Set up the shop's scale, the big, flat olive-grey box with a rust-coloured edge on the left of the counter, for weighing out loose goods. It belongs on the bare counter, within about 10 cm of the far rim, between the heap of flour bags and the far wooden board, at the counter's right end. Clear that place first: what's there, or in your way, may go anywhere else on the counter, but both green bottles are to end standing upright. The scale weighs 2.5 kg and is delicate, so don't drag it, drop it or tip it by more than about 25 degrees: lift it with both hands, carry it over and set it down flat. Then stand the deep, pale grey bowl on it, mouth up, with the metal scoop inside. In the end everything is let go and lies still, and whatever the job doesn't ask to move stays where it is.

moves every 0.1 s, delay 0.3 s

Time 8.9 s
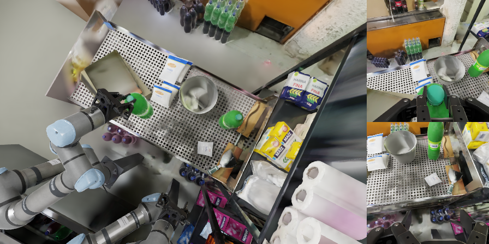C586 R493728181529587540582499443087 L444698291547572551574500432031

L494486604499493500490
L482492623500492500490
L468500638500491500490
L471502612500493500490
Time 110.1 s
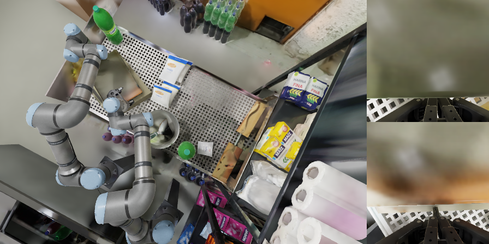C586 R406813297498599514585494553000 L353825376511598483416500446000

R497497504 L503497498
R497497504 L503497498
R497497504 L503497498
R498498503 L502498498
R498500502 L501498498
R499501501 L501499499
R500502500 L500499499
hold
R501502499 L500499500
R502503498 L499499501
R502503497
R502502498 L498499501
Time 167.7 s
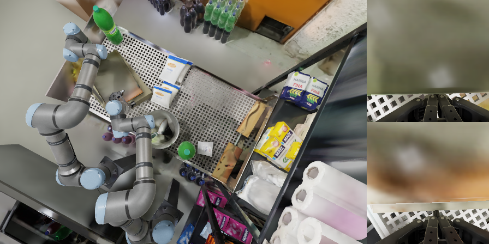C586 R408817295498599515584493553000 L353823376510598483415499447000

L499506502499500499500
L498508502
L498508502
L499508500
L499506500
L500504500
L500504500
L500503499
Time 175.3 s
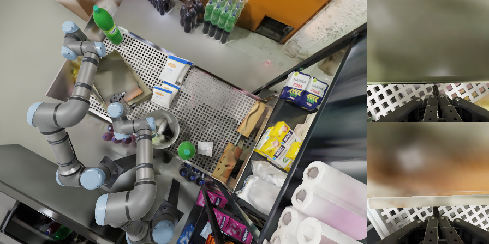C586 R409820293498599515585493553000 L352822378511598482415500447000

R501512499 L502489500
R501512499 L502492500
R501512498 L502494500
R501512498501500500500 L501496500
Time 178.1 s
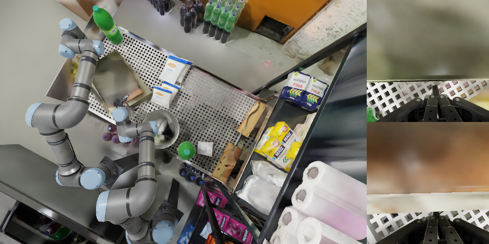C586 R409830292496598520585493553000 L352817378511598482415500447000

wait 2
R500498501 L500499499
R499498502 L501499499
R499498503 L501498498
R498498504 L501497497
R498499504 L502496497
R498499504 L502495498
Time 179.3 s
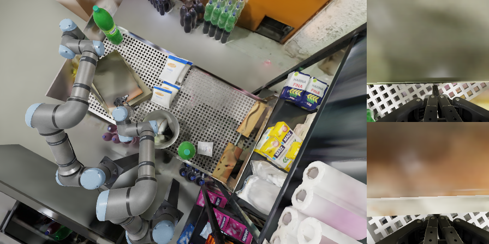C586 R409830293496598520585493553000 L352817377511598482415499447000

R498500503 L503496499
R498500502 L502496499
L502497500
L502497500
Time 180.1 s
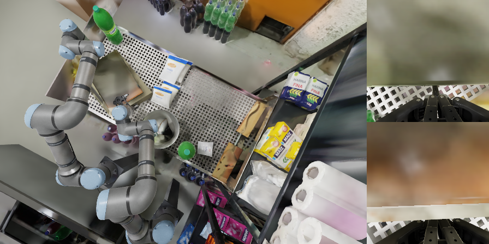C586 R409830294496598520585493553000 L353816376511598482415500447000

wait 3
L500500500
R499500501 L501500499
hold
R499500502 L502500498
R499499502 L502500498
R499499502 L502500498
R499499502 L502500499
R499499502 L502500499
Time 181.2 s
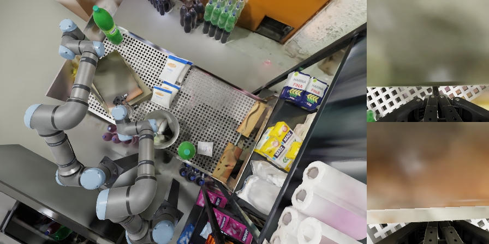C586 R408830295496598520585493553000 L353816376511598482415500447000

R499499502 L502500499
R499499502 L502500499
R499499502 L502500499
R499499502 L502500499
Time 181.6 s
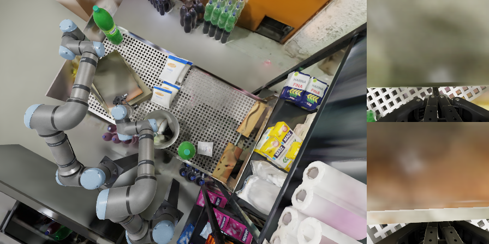C586 R408830295496598519585493553000 L353816376511598483415500447000

R499499502 L502500499
R499499502 L502500499
R499499502 L502500499
R499499502
R499499502
R499499502 L502500499
R499499502
R499498502 L502500498
R499498502 L503500498
R499497502 L503500498
R498496503 L503500498
R498495503 L503500498
R497494504 L504500498
R497493504 L504500498
R497492505 L504499498
R497491505 L503499497
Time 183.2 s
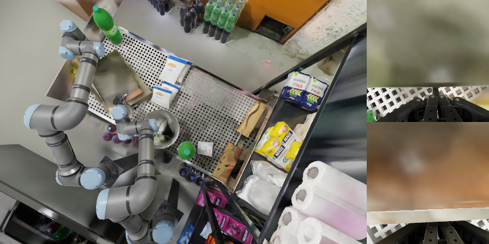C586 R408830295497598519585493553000 L353816376511598483415500447000

R496491506 L503499497
R496490506 L503499497
R496490507 L503498497
R497489507 L503497497
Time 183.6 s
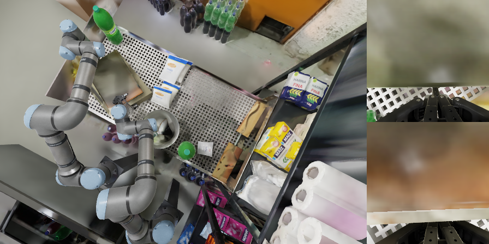C586 R408829295497598518585493553000 L353816376511598483415500447000

R497489508502499502500 L503497497
R496488508503499502500 L503496497
R500500500500500500500 L500500500500500500500
hold
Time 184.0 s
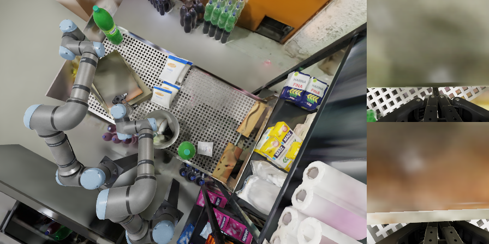C586 R408829295497598518585493553000 L353815376511598483415500447000

R502504498 L500500501
R504508496 L502504499
R504508496 L504508497
R504507496 L504508497
R503505498 L503507497
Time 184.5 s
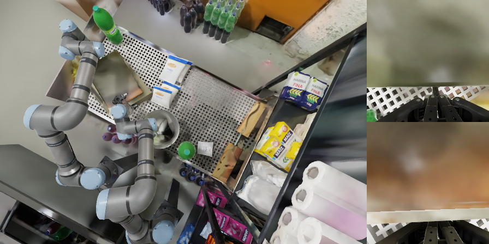C586 R408829295497598518585493553000 L353815376510598483415500447000

R502503499 L503506497
R501502500 L503504497
L502503497
L502503497
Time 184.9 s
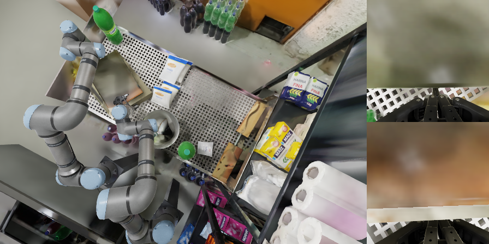C586 R409831294497598518585493553000 L354816376510598484416500446000

L502502497
L502502497
L502502498
R500498500 L501502498
R500498499501500501500 L501502499
R501498498502500501500 L500502500498501499500
R501498499
R500497499 L500502500
R500497500 L500502500
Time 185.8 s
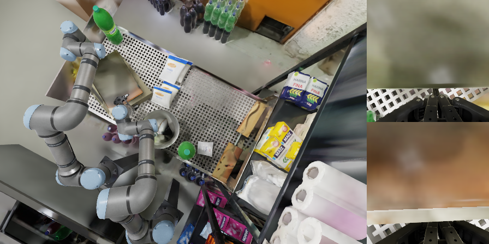C586 R409831294497598518585493553000 L354816375510598484416500446000

R500498500 L500502500
L500502500
L500502500
hold
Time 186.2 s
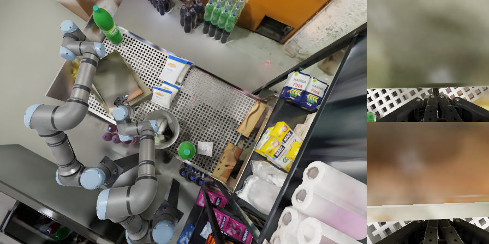C586 R409831293496598519585493553000 L354816375511598483415500447000

hold
hold
hold
hold
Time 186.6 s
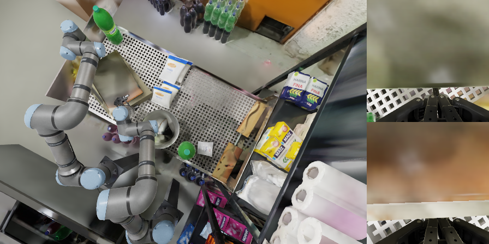C586 R409831293496598519585493553000 L354817375511598482415500447000

R499500500 L499500500
R498499501 L499500501
R498499502 L498501501
R497499502 L498501501
R497499502 L498501502
R497500502 L498500502
R498501501 L498500502
R499502501
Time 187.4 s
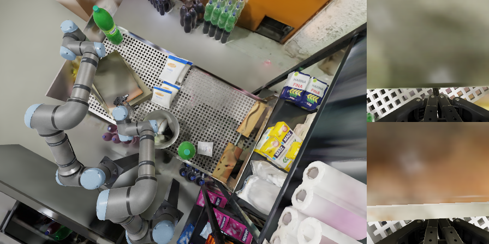C586 R409830294496598520585493553000 L354817375511598482415500447000

R499502500
R500502500
hold
hold
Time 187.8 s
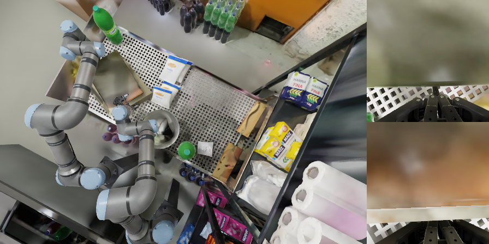C586 R408830294496598520585493553000 L353818376511598482415500447000

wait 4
R499500500 L501500499
R499500501 L502500499
L502500498
R499500502 L503499498
R499499502 L503498498
R498498503 L503497498
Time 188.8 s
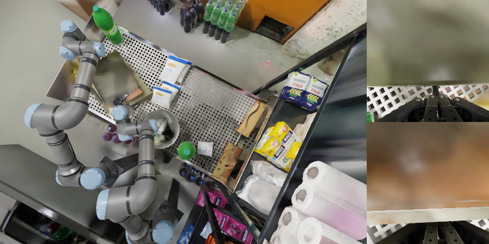C586 R408830294496598519585493553000 L353818376511598482415500447000

R498498502 L503498499
R498498502 L502498500
R498498502 L502498500
R498499502 L502498500
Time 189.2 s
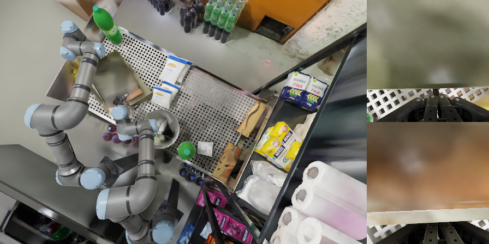C586 R408830294496598519585493553000 L353818375511598482415500447000

R498499502 L502498500
R499499502 L502498500
R499499502 L502498499
R499498502 L502498499
R499498502 L502498499
R499498502 L502498499
R499499502 L502498499
R499499502 L502498500
R499499502 L502498500
R498499502 L503498499
R498499502 L503498498
R498498502 L503498498
R498497503 L503498498
R497495503 L504498498
R497494503 L504498498
R497494504 L504498498
R497493504 L504498498
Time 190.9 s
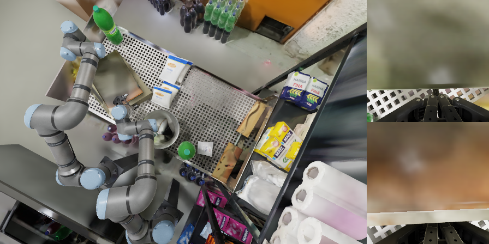C586 R408830294497598519585493553000 L353818375511598483415500447000

R497492505 L504497498
R497492505 L504497498
R497491505 L504497498
R496491505 L504497498
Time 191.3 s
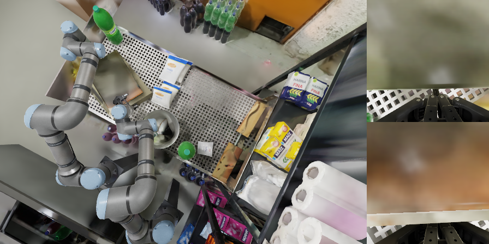C586 R408830294497598518585493553000 L353818375511598483415500447000

R500500500500500500500 L500500500
hold
L500500501
L500505501
L500511501
L500510501
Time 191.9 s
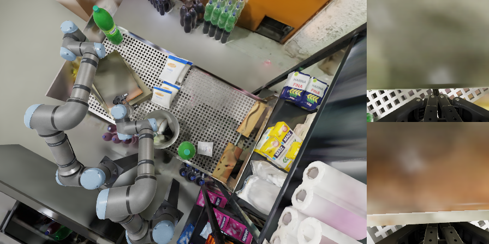C586 R408830294497598518585493553000 L353818375511598483415500447000

L500509501
L500506500
L500504500
L500502500
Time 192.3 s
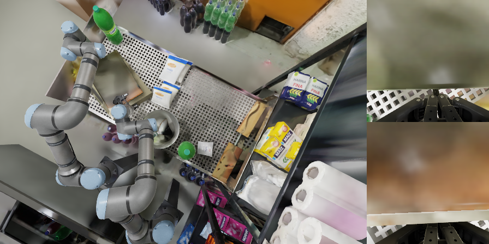C586 R408830294497598518585493553000 L353819375511598482415500447000

hold
hold
hold
hold
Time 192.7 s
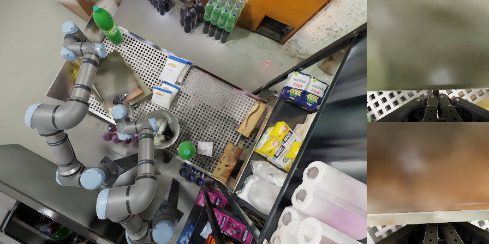C586 R408830294497598518585493553000 L353820376511598482415500447000

hold
R500499500 L499500500
R501499499 L499500501
R501498499501500501500 L498500502
R501498498 L498500503
R501497498502499501500 L498499504
R502496498 L498499504
R502496498 L498499503
R501497499 L499499502
R501497499
R501497500
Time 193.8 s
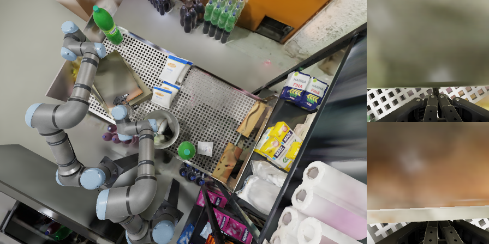C586 R408830294496598519585493553000 L353820376511598482415500447000

R501498500
R501498500
hold
hold
hold
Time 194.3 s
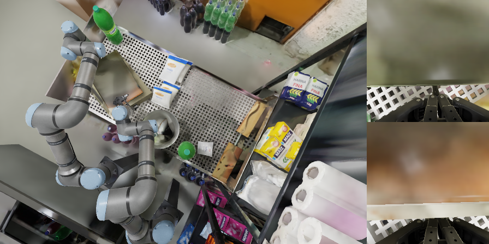C586 R409829294496598519584493553000 L353820377511598482415500447000

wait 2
L500501500
R499501500 L501502499500499501500
R499502500 L501503499
R499502501 L501504499
R499503501 L502503499
R499503501 L502503499
R499504501 L502503499
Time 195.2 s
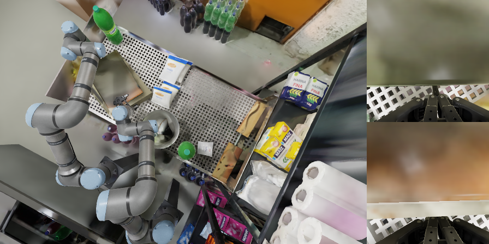C586 R409829294496598519584493553000 L352821377511598482415500447000

R499504501 L503503499
R499504501 L503502499
R499504501501501500500 L503502499
R499504501 L502501499
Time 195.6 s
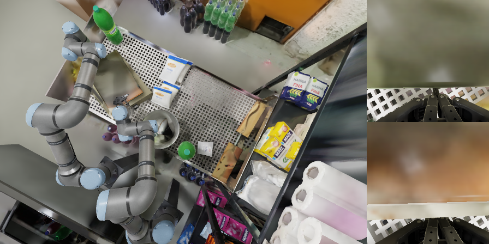C586 R409829294496598520584493553000 L353822376511598482416499446000

R499503500 L502500499
R500503499
R500502499 L501499500
R500502499 L501498500
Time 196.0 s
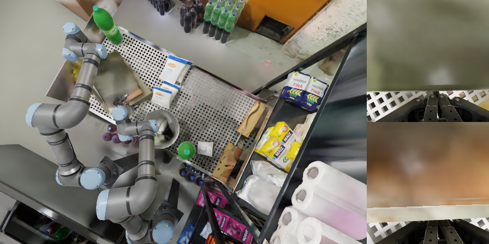C586 R408830294496598520585493553000 L353823376510598482416499446000

L501499501
hold
hold
hold
hold
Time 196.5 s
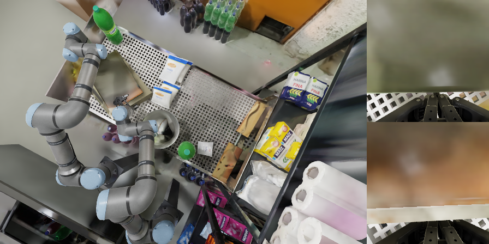C586 R408830294496598521585493552000 L353823376510598482416499446000

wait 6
L500501498
R499499501 L501501498
R499499502 L501501498
R499499502 L502501497
R499499502 L502500498
R499499502 L502499499
R499499502 L502497499
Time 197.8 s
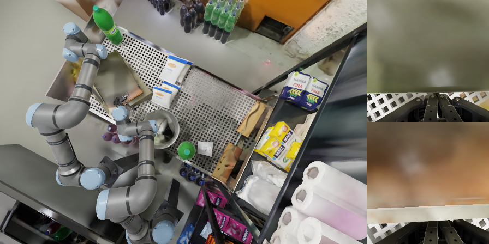C586 R408830294496598520585493552000 L353823376510598482416499447000

R499499502 L502497499
R499499502 L502497499
R499499502 L502497499
R499499502 L502497499
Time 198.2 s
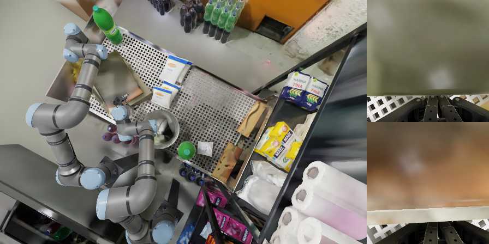C586 R408830294496598520585493552000 L354823375510598482416499446000

R499499502 L502497499
R499499502 L502497499
R499499502 L502498499
R499499502 L502498499
R499499502 L502498499
R499499502 L502498499
R499499502 L502498499
R499499502 L502498499
R499499502 L502498499
R499498502 L502498499
R499497502 L502499499
R498495502 L502499499
R498494503 L503499498
R498494503 L503499498
R498493503 L503498498
R497492503 L504498498
R497491503 L504498498
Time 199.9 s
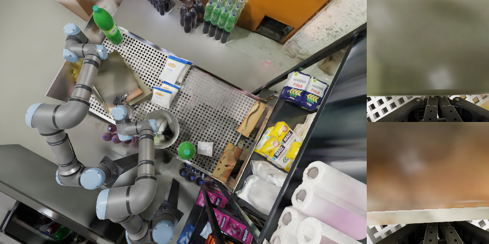C586 R408830294496598519585493552000 L353823375510598483416499446000

R497491504 L504498499
R497490504 L504497498
R497489505 L504497498
R497488505 L503497498
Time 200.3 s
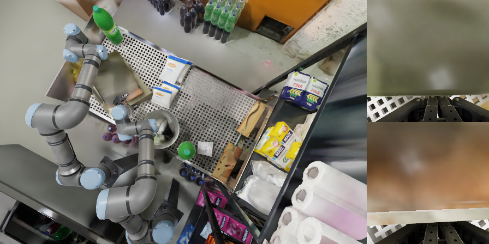C586 R408830294496598519585493552000 L354823375510598483416499446000

R497489505 L503497498
R498488506 L503496498
R498487506 L503496498
R498488507 L503496498
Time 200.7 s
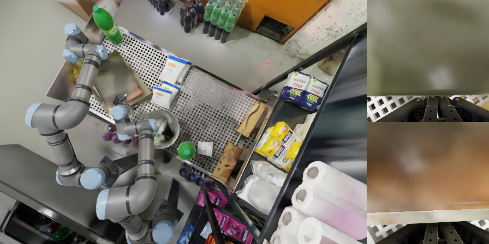C586 R408830294497598518585493552000 L354823375510598483416499446000

R497487506 L503496498
R497487506 L503496498
R497487506 L503496497
R497487506 L503496497
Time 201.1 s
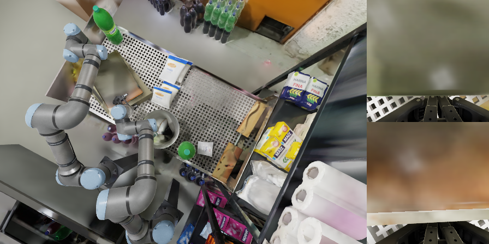C586 R408829294497598518585493552000 L354823375510598483416499446000

R497487506 L503496497
R497488506 L503496497
R497489506 L503497497
R497489506 L503498497
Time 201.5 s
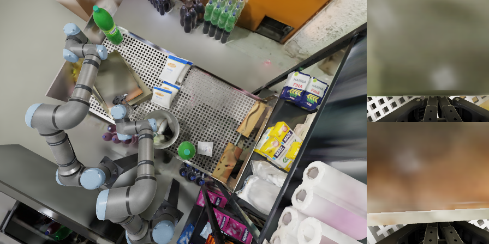C586 R408829294497598518585493552000 L354822375510598483416499446000

R497489506 L503498497
R497489506 L503498497
R497489506 L503498497
R497489506 L503498497
R497489506 L503498497
R497490506 L504498497
R497490506 L504498497
R497490506 L504498497
R497490506 L504498497
R497490506 L503498497
R496489507 L503498498
R496489507 L503497498
R495489508 L502497499
R495489508 L502497499
R494488508 L501497499
R493488509 L500498499
R493489509 L499499499
R493489509 L499500499
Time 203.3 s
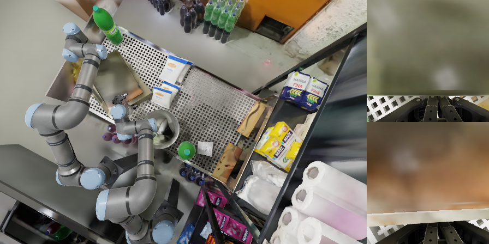C586 R408828294497598518585493552000 L354821376510598483416499446000

R494490509 L499500499
R494490509 L500500499
R494490509 L500499499
R494490509 L500498499
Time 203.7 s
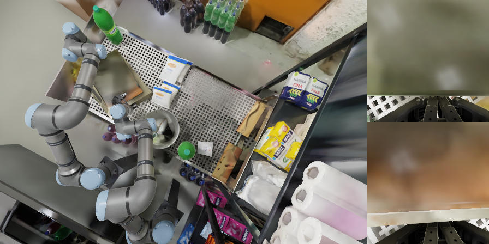C586 R407827295497598518585493552000 L353821376510598483416500446000

R494489508 L500497499
R495489508 L501496498
R495488507 L501495498
R496487507 L502495497
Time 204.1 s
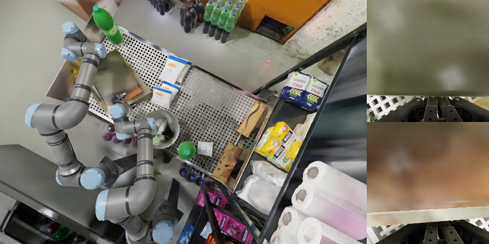C586 R407827295497598518585493552000 L352820377510598483416500446000

R496488507 L502496497
R496489507 L502497497
R496489507 L502498497
R496490507 L502498497
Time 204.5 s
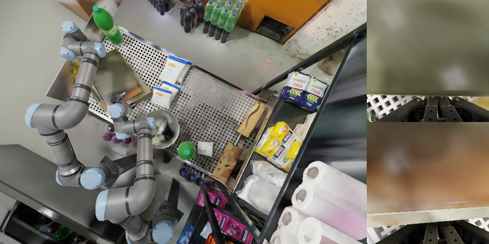C586 R406826295497598518585493552000 L352819377510598483416500446000

R497490507 L503498497
R497490507 L503499497
R497490507 L503499497
R497490507 L503499497
R497490507 L503499497
R497490507 L503499497
R496490507 L503499497
R496490507 L503499497
R497490507 L503499497
R497491506 L503500497
R497492506 L503501497
R496493506502499501500 L503503497
R497494506502499501500 L503504497499501499500
R497495506502498501500 L503504497
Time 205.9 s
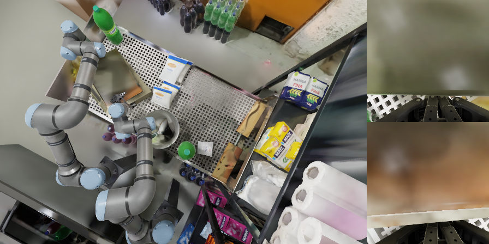C586 R406826296497598518585493552000 L352819377510598483416499446000

R497496506502498501500 L503505497
R497496506502499501500 L503505496
R497497506502499501500 L503505496
R497498506 L503504496499501499500
R497497506 L503503496
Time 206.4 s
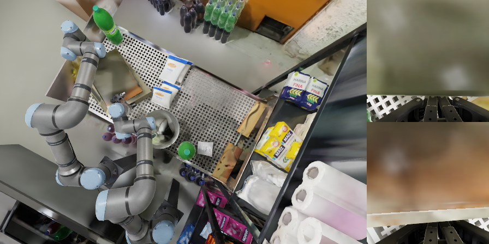C586 R406826296497598518584493553000 L352819377510598483415500447000

R497497506503499501500 L503503496
R500500500500500500500 L500500500500500500500
R500500500 L500500500
R500494500 L500495500
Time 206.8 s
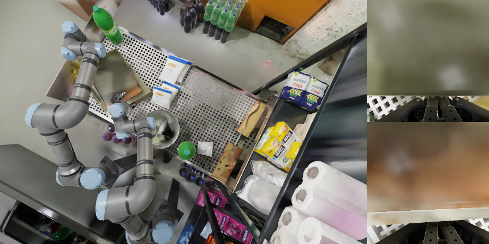C586 R406826296496598518584493554000 L352821377510598483415500447000

R500494500 L500489500
R500494500 L500489500
R500494500 L500490500
R500496500 L500492501
